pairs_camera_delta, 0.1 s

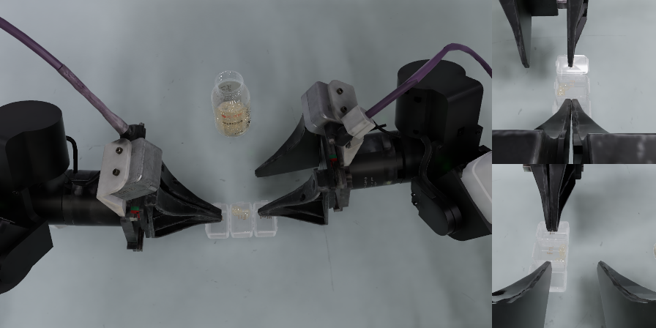R 23 29 459, -98 14 13, -6 -88 48, 46. L -40 57 447, 99 4 16, 4 88 -47, 0. Camera 459, -3 -48 -88

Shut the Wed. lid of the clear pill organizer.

R: position x=+2 y=-2 z=+4 rotation rx=+0.2 ry=+1.2 rz=+0.8 grip=-1 | L: position x=+0 y=+0 z=+0 rotation rx=+0.0 ry=-0.1 rz=-0.1
